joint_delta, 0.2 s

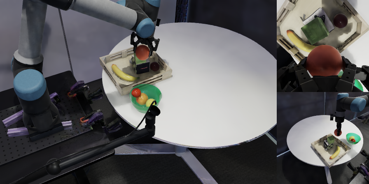R joints -184 -70 103 -115 -87 -51, 549 104 187, -13 6 -99, 72 -68 -13, 65. Camera -17 -952 1096, 32 63 -70, 89 -46 -1

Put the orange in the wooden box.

R615554423460480572460
